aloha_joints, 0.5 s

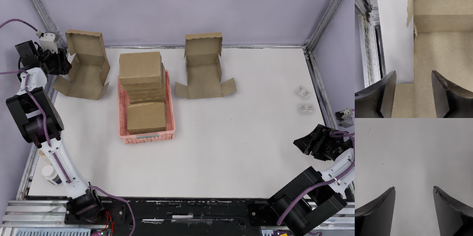R joints -57 63 40 -47 -54 -32, 209 -389 127, 78 28 -56, -1 -89 -45, 50. L joints 26 128 103 -11 29 20, 566 503 114, 84 -13 -52, -15 -99 0, 45. Camera -175 11 956, 50 2 -87, 1 -100 -2
[0.455, 2.235, 1.798, -0.198, 0.504, 0.346, 0.52, -0.986, 1.093, 0.696, -0.816, -0.935, -0.553, 0.58]

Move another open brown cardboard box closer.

[0.440, 2.322, 1.837, -0.145, 0.503, 0.337, 0.53, -0.986, 1.093, 0.696, -0.810, -0.935, -0.553, 0.59]
